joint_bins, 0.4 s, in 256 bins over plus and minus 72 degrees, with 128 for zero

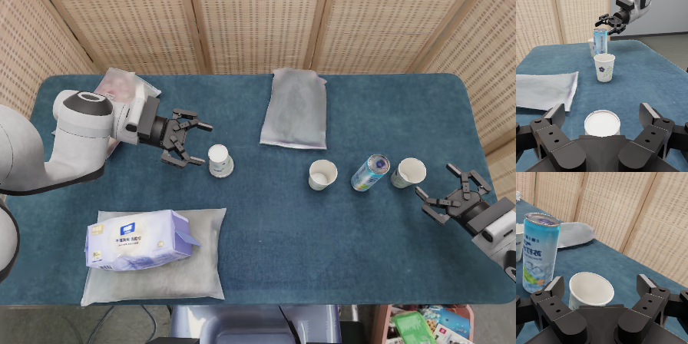R joints -26 24 -16 -138 104 104 137, 503 -435 125, 83 50 -27, 56 -77 31, 85. L joints 25 38 -16 -108 -57 104 99, 567 134 137, -10 -94 -34, -99 11 -2, 85. Camera 230 3 851, 35 0 -94, 3 -100 1

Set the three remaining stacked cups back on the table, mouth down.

128 128 128 128 128 128 128 254 129 128 127 128 129 129 127 255
